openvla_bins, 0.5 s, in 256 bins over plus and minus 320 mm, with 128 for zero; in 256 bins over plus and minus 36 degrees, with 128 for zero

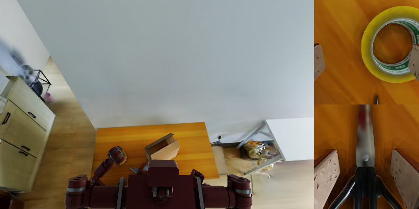R -155 527 1284, -43 30 85, 50 -71 50, 44. L -324 420 1261, -19 48 85, 50 -70 51, 74. Camera 1378, 3 -57 -82

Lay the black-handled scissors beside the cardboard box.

128 128 128 128 128 127 0 128 128 128 128 128 128 255
